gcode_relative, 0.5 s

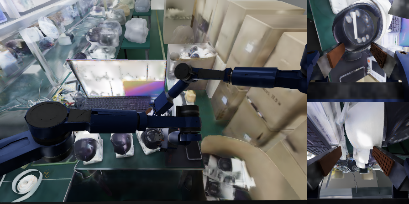R 511 30 194, -8 61 -79, -99 -14 -1, 65. L 415 -41 155, 50 23 -84, 86 -10 49, 57. Base. Camera 22 -2 803, 71 -1 -70, -1 -100 0

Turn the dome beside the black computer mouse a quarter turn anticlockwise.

T1 G91 G1 X0.0 Y0.0 Z0.0 A0.0 B0.0 C0.0 S63.5
T2 G91 G1 X-3.5 Y6.1 Z2.1 A-2.3 B-6.4 C6.2 S53.7
